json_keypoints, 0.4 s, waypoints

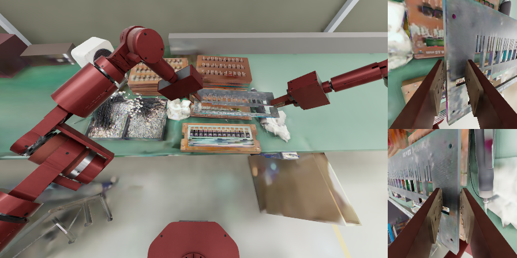R 743 -331 135, 21 59 -78, -6 -79 -61, 17. L 766 -9 136, 13 -53 -84, -6 -85 53, 20. Base. Head 0 61. Camera 398 1 547, 48 -1 -87, 0 -100 0
{"right": {"points": [717.8, -401.3, 229.0, 744.4, -315.9, 146.8, 742.0, -345.3, 124.0]}, "left": {"points": [750.1, 54.6, 236.7, 765.0, -26.2, 146.9, 767.5, 7.6, 125.8]}, "base": [0.0, 0.0, 0.000], "head": [0.000, 1.064]}

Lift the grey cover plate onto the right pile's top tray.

{"right": {"points": [717.8, -401.2, 228.9, 744.2, -317.1, 145.8, 741.9, -343.8, 125.0]}, "left": {"points": [750.0, 54.5, 236.7, 764.9, -25.5, 146.4, 767.3, 6.6, 126.3]}, "base": [19.2, 0.0, 0.000]}
